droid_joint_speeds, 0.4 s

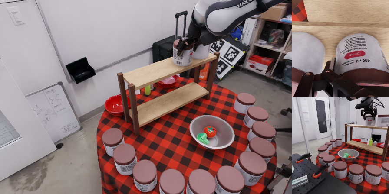R joints -36 29 27 -99 -23 147 14, 739 -151 356, 38 -8 -92, 20 98 0, 88. Camera 294 493 720, 59 -50 -63, -68 -73 -5

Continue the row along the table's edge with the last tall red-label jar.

[0.00, 0.00, 0.00, 0.00, 0.00, 0.00, 0.00, 0.00]
